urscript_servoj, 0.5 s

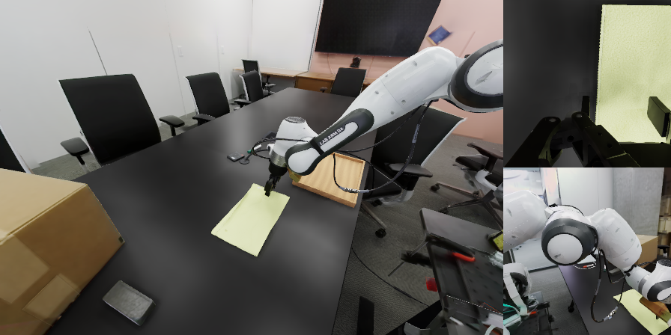R joints -25 67 17 -77 -20 150 -6, 732 -134 20, 16 3 -99, -7 100 2, 55. Camera 492 440 574, 42 -70 -57, -85 -53 2
servoj([-0.4362, 1.1618, 0.2936, -1.3504, -0.3562, 2.6264, -0.0973])
rq_move(85)

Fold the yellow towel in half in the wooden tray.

servoj([-0.4319, 1.1937, 0.2903, -1.2941, -0.3726, 2.5958, -0.0882])
rq_move(84)
